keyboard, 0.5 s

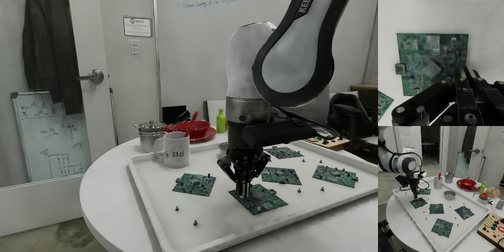R 117 270 448, 0 100 0, -93 1 -38, 1. Camera 305, 0 25 97, 100 2 0

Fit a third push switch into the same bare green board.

> f4 x1
